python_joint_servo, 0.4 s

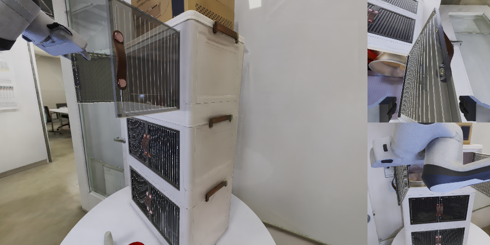R joints 25 -23 11 -126 -51 142 -66, 471 293 754, 85 -3 -52, 4 100 0, 75. Camera 82 -322 629, 90 40 -20, 41 -91 1
arm.servo_j([0.430, -0.396, 0.192, -2.194, -0.888, 2.486, -1.146])
arm.gripper.move(0.075)

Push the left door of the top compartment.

arm.servo_j([0.444, -0.470, 0.163, -2.265, -0.870, 2.494, -1.166])
arm.gripper.move(0.078)
